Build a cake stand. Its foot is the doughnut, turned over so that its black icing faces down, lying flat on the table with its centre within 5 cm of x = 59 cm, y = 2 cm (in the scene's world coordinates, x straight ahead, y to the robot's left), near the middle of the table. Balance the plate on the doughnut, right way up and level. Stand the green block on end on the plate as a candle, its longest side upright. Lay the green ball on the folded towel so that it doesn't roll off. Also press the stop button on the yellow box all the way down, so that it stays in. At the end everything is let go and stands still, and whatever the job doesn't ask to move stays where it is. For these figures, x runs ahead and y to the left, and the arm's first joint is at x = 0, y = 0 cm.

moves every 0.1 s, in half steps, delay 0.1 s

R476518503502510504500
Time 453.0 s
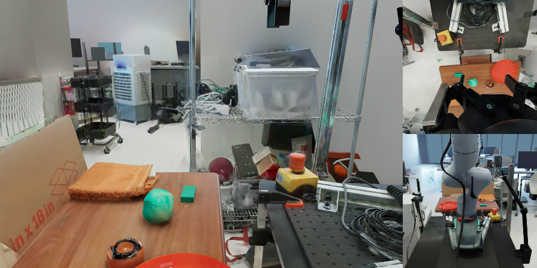C516 R531496383502600502492502400087e648411372

R452536506506522508500
R438550507509528510500
R433566512511532509500
R431574516511534509500
R431576520511534509500
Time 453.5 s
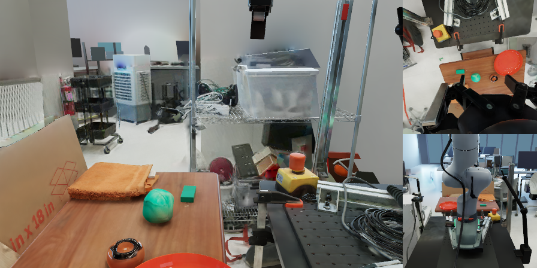C516 R521503382497600504478503403087e640408371

R433578520511534509500
R435578519511534509500
R437580517511532511500
R453560514508524508500
R455562514508524508500
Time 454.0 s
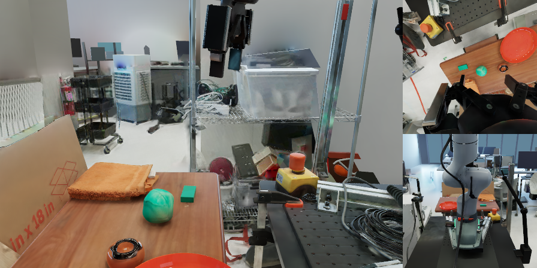C516 R509517384492599510459506409087e625406371

R453564516509524510500
R443570517509526512500
R455558512507522510500
R452564510504522508500
R447568513505522510500
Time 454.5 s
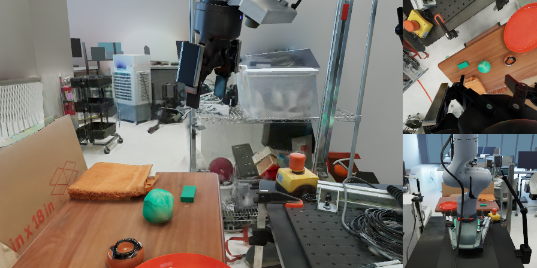C516 R502528386488598515446506416087e612407373

R441574513505524512500
R452562510503520510500
R452568508502520508500
R448570511503520510500
R446574511503522512500
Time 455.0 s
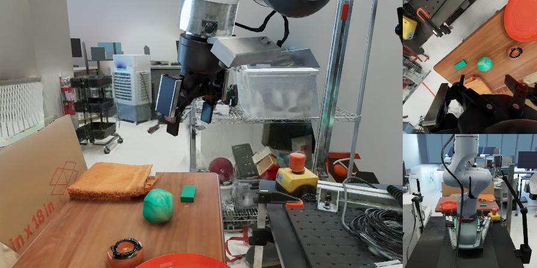C516 R494540387485597519436505423087e599409376

R454564508503518510500
R460560508500516508500
R462550508500514506500
R466544508502512506500
R470536506502510506500
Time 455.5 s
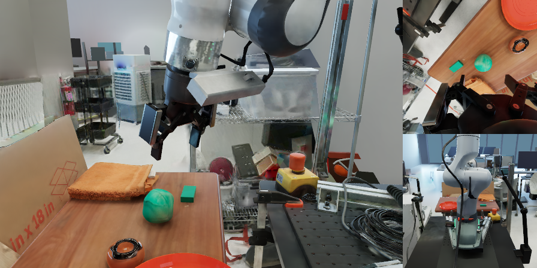C516 R488552388482596521429502430087e587414379

R474532503502508506500
R480524503502506506500
R482520503502506504500
R484518503500506504500
R486516503500504504500
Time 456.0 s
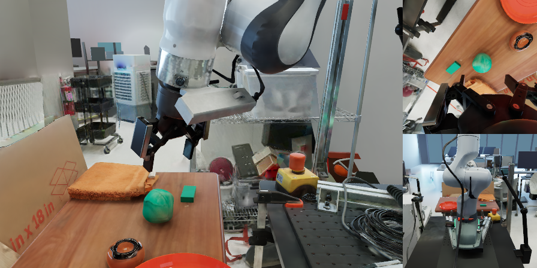C516 R485556388482596522426501433087e581417380

R486518505502504504500
R488514505502504504500
R490510503
R492504500
R494502502
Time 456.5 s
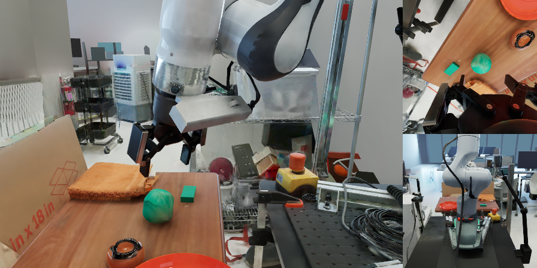C516 R483559389481596523424501435087e579418380

hold
hold
hold
hold
hold
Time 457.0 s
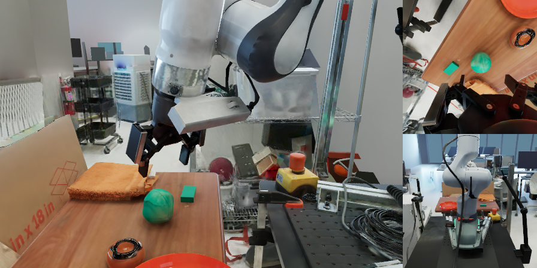C516 R483559389480595524424500435087e578418380

hold
hold
R496528504
R492558508
R491572511
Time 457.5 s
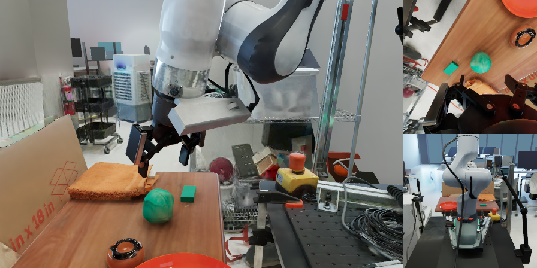C516 R482561389480595524424500435087e576420380

R489582511
R486576509
R484564507
R484552507
R488532503
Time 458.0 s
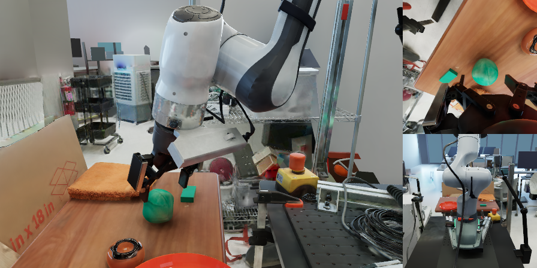C516 R481574391481595523424501435087e567426381

R490524503
R492520502
R492518504
R494520504
R494516502
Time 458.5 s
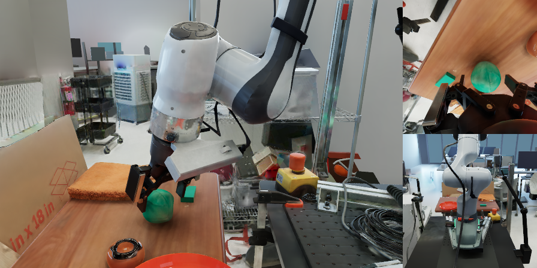C516 R480579392480595524424501435087e564430381

R496518502
R496518502
R496514502
R496508502
R496504500
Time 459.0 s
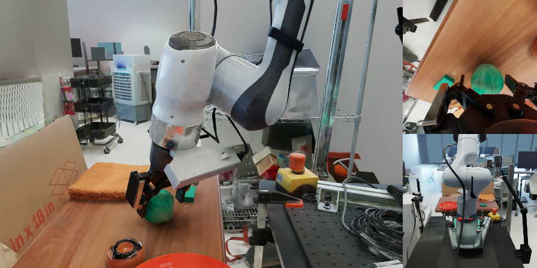C516 R480582392480595524424501435087e562432380

hold
hold
hold
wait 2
R502500500500500500460
R502500500500500500460
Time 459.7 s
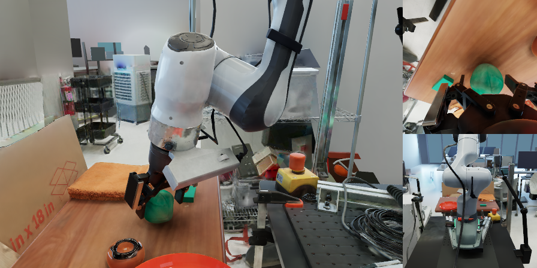C516 R479582392480595524424500435084e561432380

R502500500500500500460
R502500500500500500460
R502500500500500500460
R502500500500500500460
R502500500500500500460
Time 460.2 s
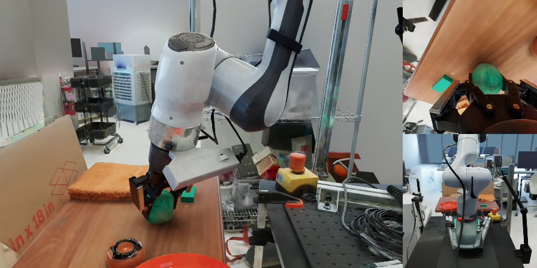C516 R479582392480595524424500435057e562432381

R502500500500500500460
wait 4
R496458508500504500490
R489416517500508500490
R474388541498518498490
R465374562500526496490
R460394576500530494490
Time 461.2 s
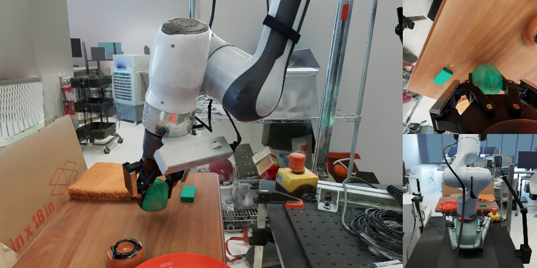C516 R475571396480595524419498441057e565429382

R458424578500530494490
R456452574498532494490
R470476548498522494490
R464490548496524492490
R457502552496526492490
